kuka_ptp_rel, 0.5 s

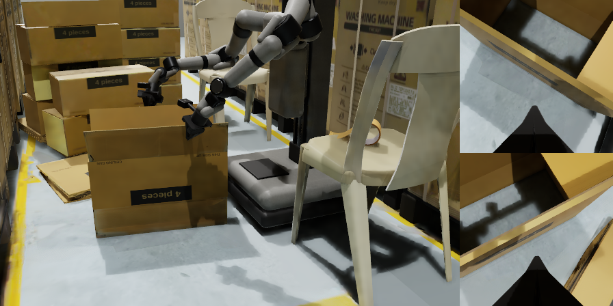R joints -6 49 -2 -103 4 33 -58, 562 -296 417, 39 46 -80, 78 -62 3, 0. L joints -66 43 -93 -83 51 8 -19, 500 117 419, 27 -51 -82, -92 -40 -6, 0. Torso joints 225. Base. Camera 985 1686 954, -36 -87 -34, -92 38 0

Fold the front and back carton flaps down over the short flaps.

R: PTP_REL {A1 -0.58, A2 -0.59, A3 -0.81, A4 -0.31, A5 -0.30, A6 0.35, A7 -0.29}
L: PTP_REL {A1 -0.29, A2 -0.38, A3 0.00, A4 -0.76, A5 0.76, A6 1.31, A7 0.42}
